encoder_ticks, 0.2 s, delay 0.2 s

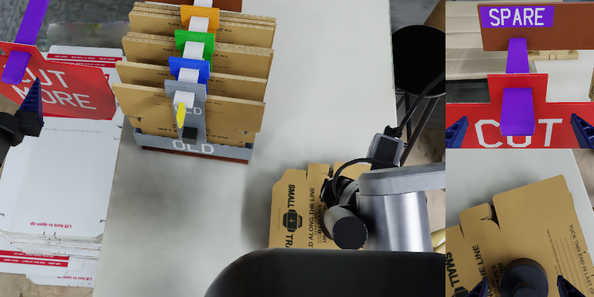R joints -76 -62 79 -138 -52 89 28, 314 -180 162, 40 -14 -90, -33 -94 0, 59. L joints -53 103 -96 -122 -61 52 -64, 456 381 288, 98 -12 -15, -12 -99 1, 89. Camera 121 38 891, 36 1 -93, 3 -100 0
1188,1338,2947,474,1462,3064,2362,59,1444,3220,959,664,1352,2637,1325,89

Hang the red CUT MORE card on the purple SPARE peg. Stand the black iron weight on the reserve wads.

1188,1338,2947,474,1462,3064,2362,60,1457,3242,948,639,1335,2653,1320,90
